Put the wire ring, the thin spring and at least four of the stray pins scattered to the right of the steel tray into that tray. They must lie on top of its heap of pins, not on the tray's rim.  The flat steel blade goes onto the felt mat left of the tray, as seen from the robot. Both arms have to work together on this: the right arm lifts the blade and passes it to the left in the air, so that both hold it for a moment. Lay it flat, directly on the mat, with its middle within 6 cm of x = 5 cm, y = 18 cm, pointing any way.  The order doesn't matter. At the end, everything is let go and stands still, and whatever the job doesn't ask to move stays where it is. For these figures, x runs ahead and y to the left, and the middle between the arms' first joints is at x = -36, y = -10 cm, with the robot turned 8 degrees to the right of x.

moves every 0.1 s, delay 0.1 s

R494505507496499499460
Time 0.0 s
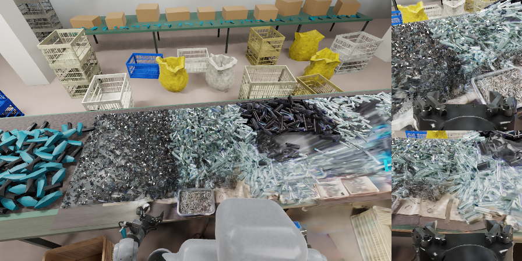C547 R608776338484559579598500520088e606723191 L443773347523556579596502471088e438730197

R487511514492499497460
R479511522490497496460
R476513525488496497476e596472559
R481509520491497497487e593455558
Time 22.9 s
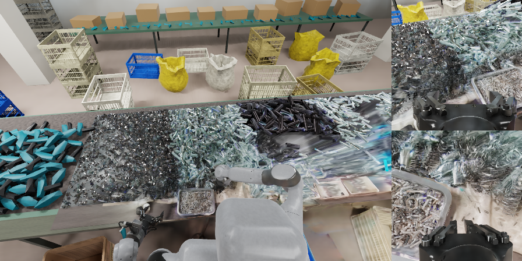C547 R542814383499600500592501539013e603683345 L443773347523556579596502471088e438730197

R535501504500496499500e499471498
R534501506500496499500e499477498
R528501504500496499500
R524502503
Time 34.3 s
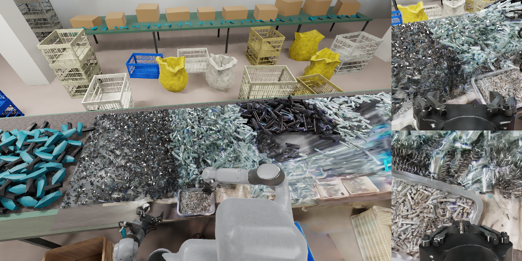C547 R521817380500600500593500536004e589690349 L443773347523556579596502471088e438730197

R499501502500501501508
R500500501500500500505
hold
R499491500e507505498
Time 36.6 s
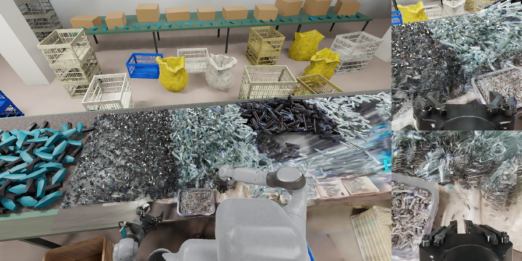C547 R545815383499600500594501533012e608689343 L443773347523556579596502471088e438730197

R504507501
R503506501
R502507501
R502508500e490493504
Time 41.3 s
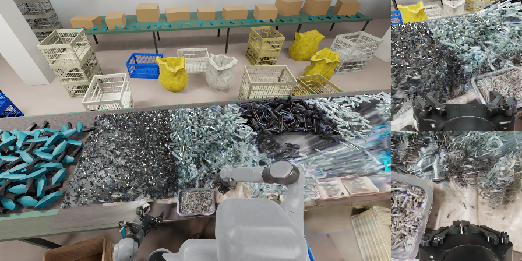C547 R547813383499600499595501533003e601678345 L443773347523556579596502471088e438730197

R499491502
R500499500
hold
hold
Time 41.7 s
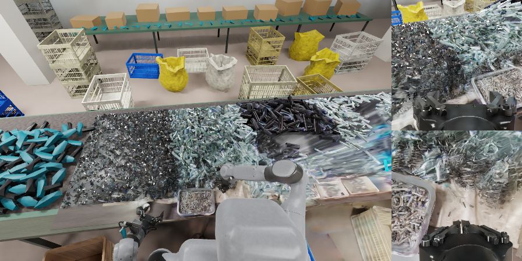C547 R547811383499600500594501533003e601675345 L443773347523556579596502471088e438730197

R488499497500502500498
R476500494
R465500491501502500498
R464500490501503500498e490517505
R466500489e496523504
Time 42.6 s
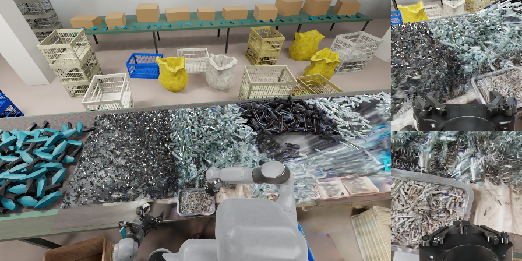C547 R525812377501600500597500526003e592683348 L443773347523556579596502471088e438730197

R489508497
R493512499
R493512499e503526497
R495508499e507527496
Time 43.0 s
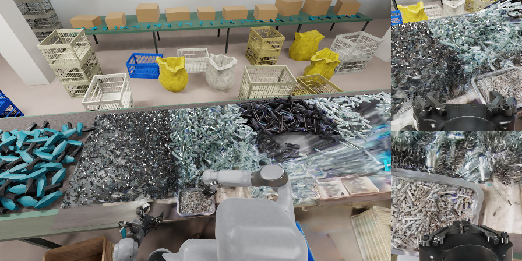C547 R520816376501600500597499525003e593693348 L443773347523556579596502471088e438730197

R497504499500501501514
R499501501500501501510
R500499501500501501507
R500499501e507513496
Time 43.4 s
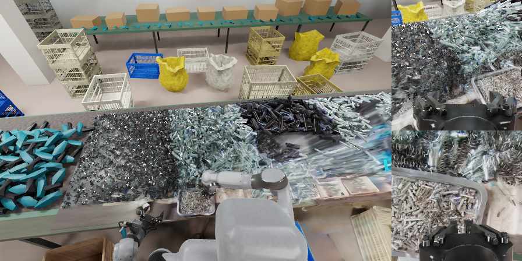C547 R520817375500600500597500524012e594699347 L443773347523556579596502471088e438730197

R499491501e509512496
R498484499
R499487501
R500494502
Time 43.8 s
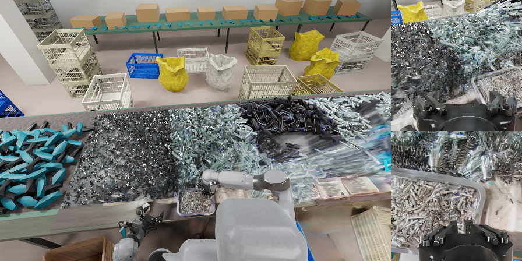C547 R520813375499600500597501524012e597700346 L443773347523556579596502471088e438730197

hold
hold
hold
hold
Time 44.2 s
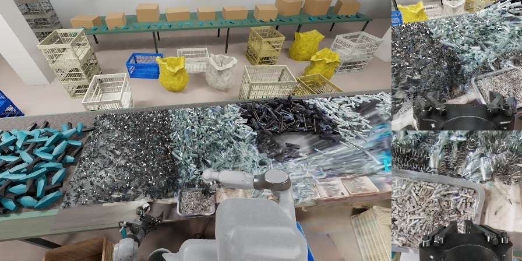C547 R520813376499600500597501524012e597700346 L443773347523556579596502471088e438730197

hold
R509501502500504499500
R517502504500508499500
R527502507500513500500e525513489
R531502507500515500500e530517486
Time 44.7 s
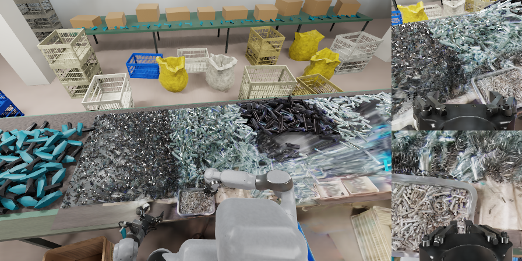C547 R525813377500600500599500516012e600701345 L443773347523556579596502471088e438730197

R520503503500510501500
R514502502500507501500
R516502503500508501500
R518502505500509500500e515512490
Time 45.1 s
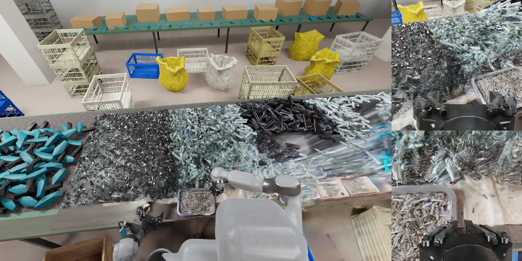C547 R534814379500600500600500501012e608705340 L443773347523556579596502471088e438730197

R513502503500507500500e511514491
R507506501500505501500
R505507502
R502507501500502500500
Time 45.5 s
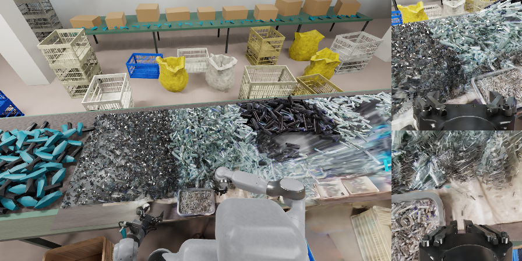C547 R539816380500600500600500493012e613709337 L443773347523556579596502471088e438730197

R503506501
R502507501e501512496
R502507501500501500500e502513495
R503507500499502501500
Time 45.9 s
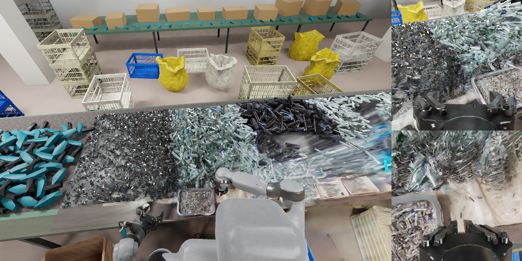C547 R540818380500600501600500491012e613711337 L443773347523556579596502471088e438730197

R503504501
R501501501
hold
hold
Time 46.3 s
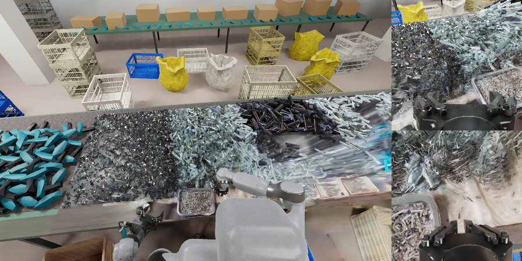C547 R541819380499600500600500490012e613713336 L443773347523556579596502471088e438730197

hold
R499508502
R498516503
R499517501
R500513499
R500507500e498510497
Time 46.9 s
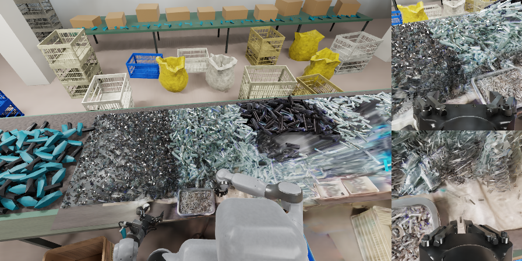C547 R541824381499600500599501490012e612715336 L443773347523556579596502471088e438730197

R499505499e498509497
R498503499
R499502499
R500502499500500499488
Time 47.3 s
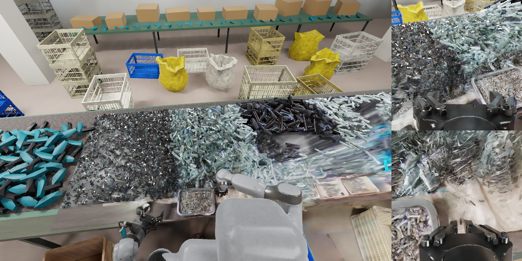C547 R541825381499600500599501490012e612717335 L443773347523556579596502471088e438730197

R500502499500500499488
R500496499500500500494
R500490499
R501481500
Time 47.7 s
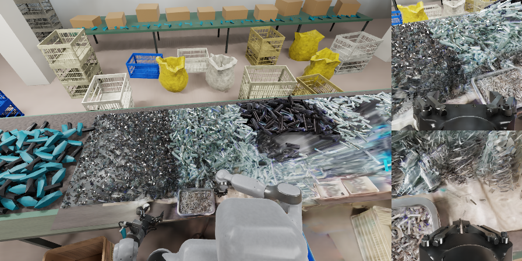C547 R541825380499600500600501490003e612716335 L443773347523556579596502471088e438730197

R500474503
R500468503
R500465503
R499477503e504495499
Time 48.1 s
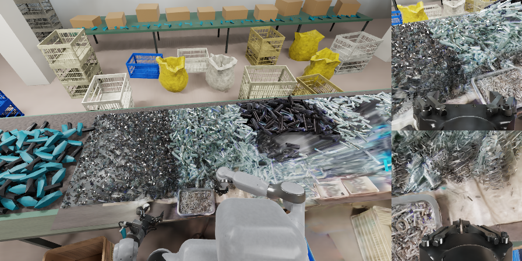C547 R541814380500600499599500490003e614713335 L443773347523556579596502471088e438730197

R499491503e501501499
hold
hold
hold
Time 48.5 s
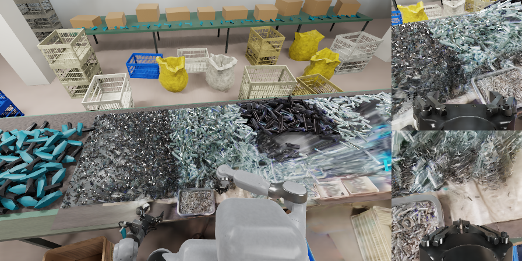C547 R541812381499600500599501490003e614712335 L443773347523556579596502471088e438730197

R501499501
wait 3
R491499495500496500497
R482500490500492500497
R471500484500487500497
R467501482500485500497
R475501486500489500497
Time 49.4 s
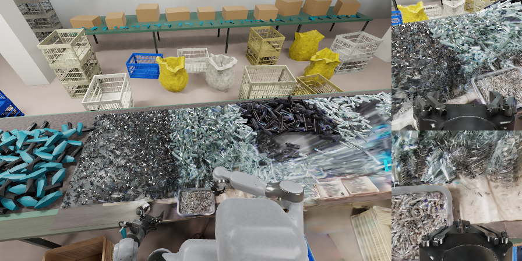C547 R533811377499600500600501503003e611713337 L443773347523556579596502471088e438730197

R476502486500490500497
R476503486500489500497e482492510
R474503485500489500497e480490511
R485508492500493499497
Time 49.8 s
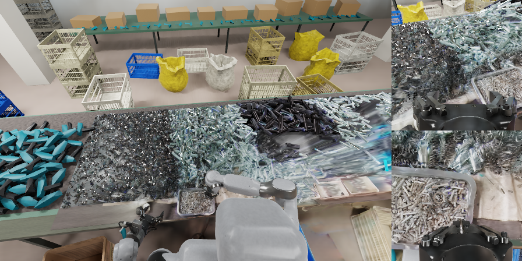C547 R523812372499600500598500518003e605712340 L443773347523556579596502471088e438730197

R491513495500496500497
R495514496499498500497
R497509496
R497504498500499500514e496494504
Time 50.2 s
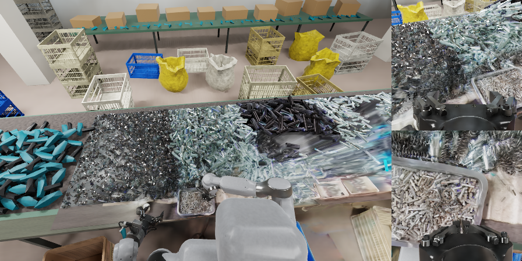C547 R520816370500600500597500523004e601712342 L443773347523556579596502471088e438730197

R498503499500499500509e497492504
R498500499500500500506
R498499499
R499492499
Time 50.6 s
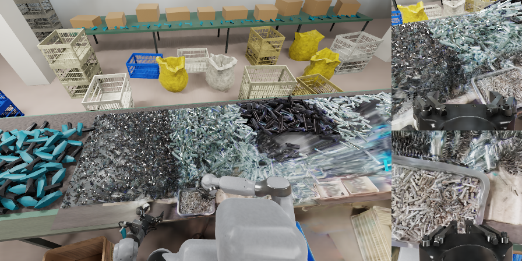C547 R520817370500600500597500524012e600710342 L443773347523556579596502471088e438730197

R499485499
R499488500
R499495500
hold
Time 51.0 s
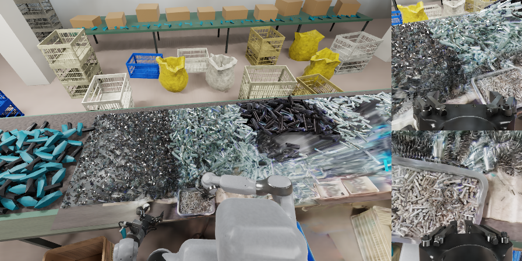C547 R519813370500600500597500524012e601709342 L443773347523556579596502471088e438730197

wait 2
R506501504500504500500
R511501508500508500500
R518501513500513500500
R521502514500516500500
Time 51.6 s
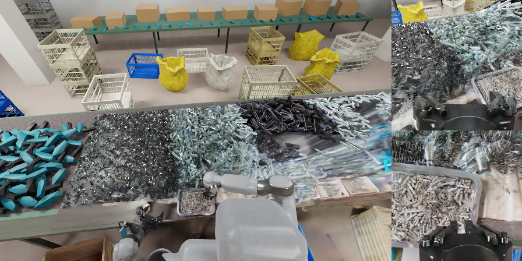C547 R523813372500600500599500513012e604709342 L443773347523556579596502471088e438730197

R524502515500518500500
R523502515500518500500
R523502516500518500500
R523503515500517500500e514515489
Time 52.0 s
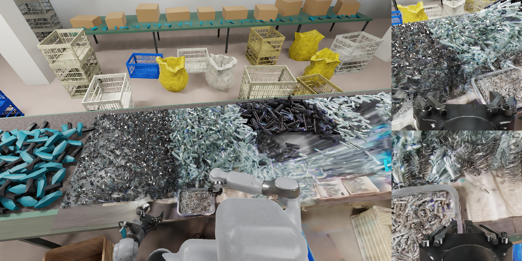C547 R532813378500600501600500491012e608710339 L443773347523556579596502471088e438730197

R514502509500510500500e509517490
R511504506499509501500
R511503508499510501500
R515503510500510500500
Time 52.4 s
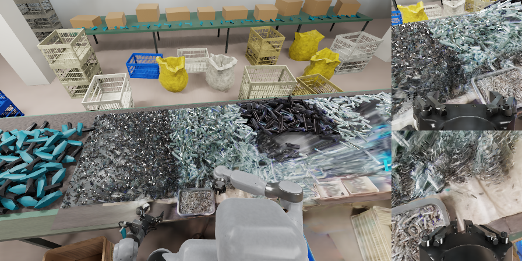C547 R538814382500600500597500474012e612714336 L443773347523556579596502471088e438730197

R508502506500506500500e504510494
R504505503500504500500e501514494
R503508501
R503508501500502500500
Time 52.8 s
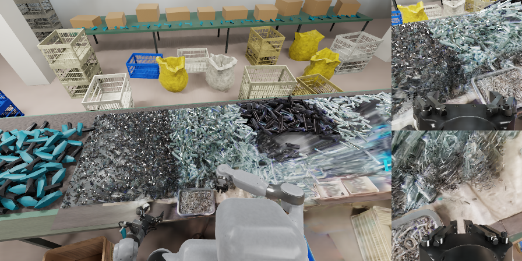C547 R542816384500600500594500466012e613717334 L443773347523556579596502471088e438730197

R502507502
R502507502500502500500
R502507502
R501507501500502500500e499511495
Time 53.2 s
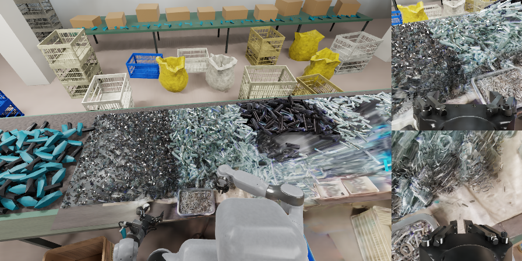C547 R543818385500600500593500464012e613718334 L443773347523556579596502471088e438730197

R499505500e499511495
R498503499
hold
hold
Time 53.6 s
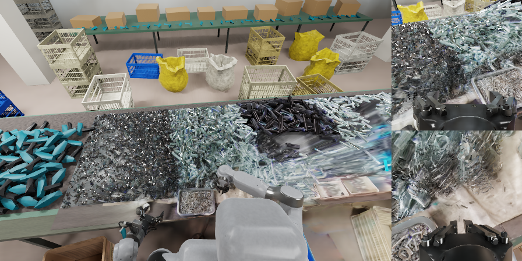C547 R543819385500600500593500462012e613721333 L443773347523556579596502471088e438730197

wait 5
R499508499
R499516498
R500516497
R501512498
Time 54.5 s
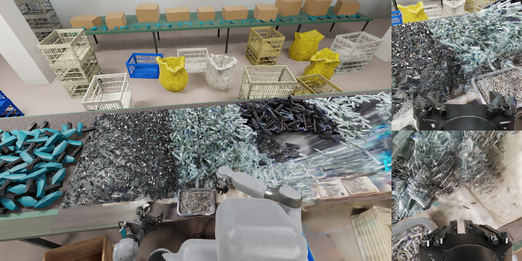C547 R543823385500600501593500462012e612722332 L443773347523556579596502471088e438730197

R501507500
R500506500e499508496
R500504500e500508496
R500503499
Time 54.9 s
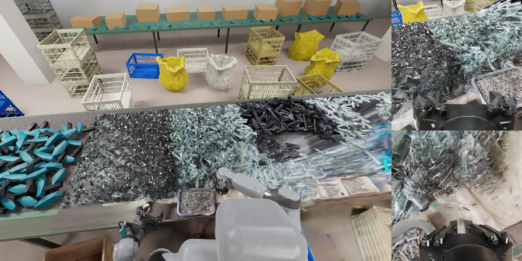C547 R543825385500600501593500462012e611724332 L443773347523556579596502471088e438730197

R501503498499500501488
R501502498499500500488
R501496498500500500494
R501490499
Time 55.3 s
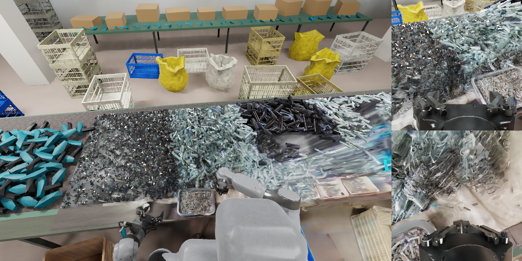C547 R543825385500600500593500463002e611725331 L443773347523556579596502471088e438730197

R501481500
R500476502
R500470502
R500465501
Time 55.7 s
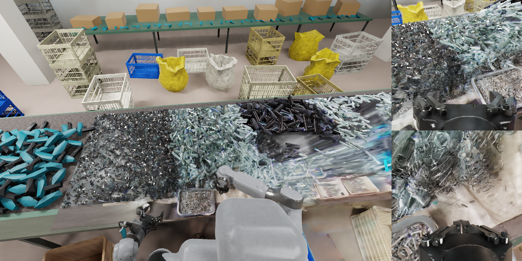C547 R543817384500600500593500463002e613722332 L443773347523556579596502471088e438730197

R500477502
R499491502
hold
hold
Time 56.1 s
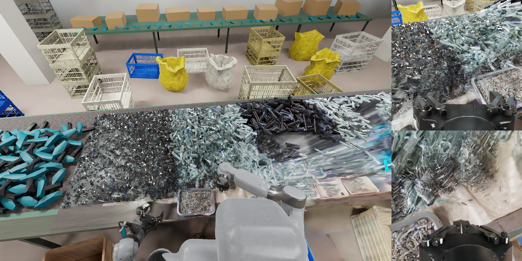C547 R543811385500600501593501463002e614720333 L443773347523556579596502471088e438730197

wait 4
R493500497500496500499
R485500494500492500499
R475500491500486500499
R470500489500483500499
R468500488500482500499
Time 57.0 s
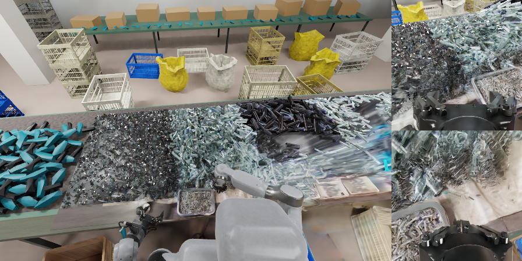C547 R537811382500600500597500476002e611720334 L443773347523556579596502471088e438730197

R468500487500482500499
R468500488500482500499
R467500488500482501499e479488514
R468502489500483501499e478484514
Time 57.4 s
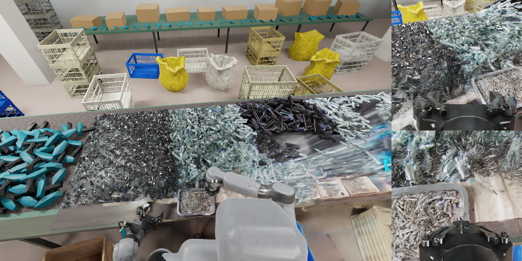C547 R522812376499600499600501505002e603719338 L443773347523556579596502471088e438730197

R474502491501484500499
R482502493501489500499
R488507496500494500499
R491512498500496500499e489492506
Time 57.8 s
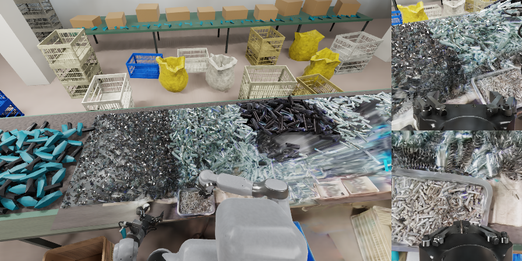C547 R515813373499600500598500520002e597716341 L443773347523556579596502471088e438730197

R493514497500497500499e489491506
R498508500
R498503500500499500514
R497501500500499500511
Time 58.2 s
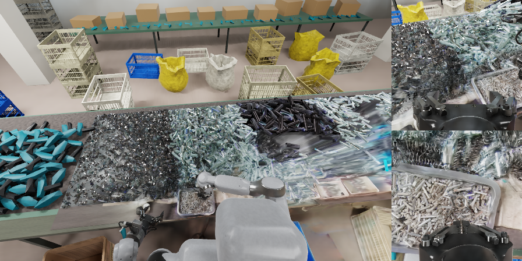C547 R513817372500600500597500523003e594714343 L443773347523556579596502471088e438730197

R497500500500499500508
R498499500e498493503
R499492500e500488504
R498484501
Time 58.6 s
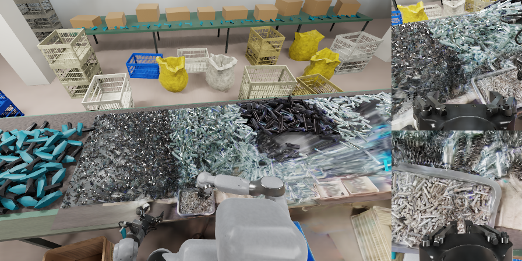C547 R513816372500600500597500524012e594713344 L443773347523556579596502471088e438730197

R498488500
R499496501
R501500500
hold
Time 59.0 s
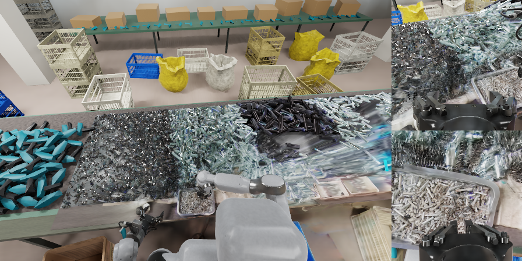C547 R512813373500600500597500524012e595710344 L443773347523556579596502471088e438730197

R514500502502501501524
R527500504504502501524
R536501504505502501516
R534501503505501501500
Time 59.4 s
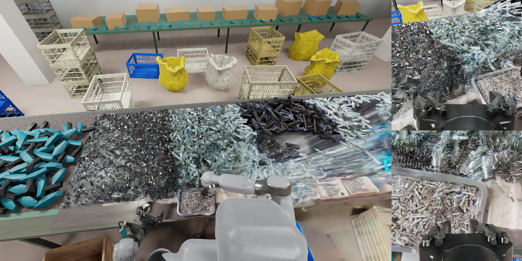C547 R520813374499600504598500522033e601710342 L443773347523556579596502471088e438730197

R535501503505502501500
R534500503506502501500
R534500502505501501500
R534501501505501502500
